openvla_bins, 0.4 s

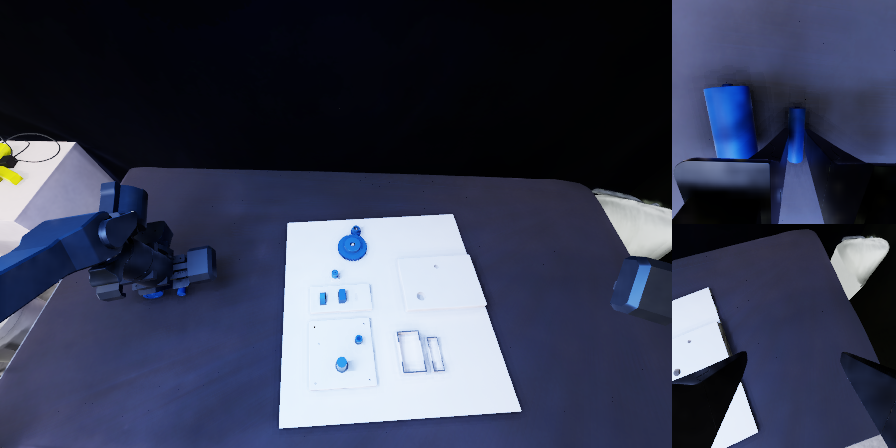R 405 94 352, 19 5 98, 93 30 -20, 85. L -309 114 560, -3 40 92, 98 -18 11, 11. Camera 548, -1 -55 -84

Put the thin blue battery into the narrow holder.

128 128 128 128 128 128 255 159 118 97 128 129 131 0
